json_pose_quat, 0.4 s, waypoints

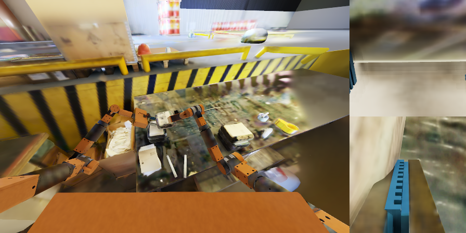R 644 2 155, 63 26 -73, 39 -92 1, 0. L 614 171 152, 21 -78 -59, -96 -27 0, 64. Base. Camera 59 -1 704, 74 1 -67, 0 -100 -2
{"right": {"position": [0.644, 0.002, 0.155], "rotation": [0.069, -0.912, -0.188, -0.359], "gripper": 0.000}, "left": {"position": [0.614, 0.171, 0.152], "rotation": [0.276, 0.710, -0.539, 0.359], "gripper": 0.064}, "base": [0.000, 0.000, 0.000]}

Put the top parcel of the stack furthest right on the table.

{"right": {"position": [0.652, -0.020, 0.154], "rotation": [0.075, -0.909, -0.202, -0.356]}, "left": {"position": [0.619, 0.148, 0.150], "rotation": [0.270, 0.717, -0.531, 0.363]}}
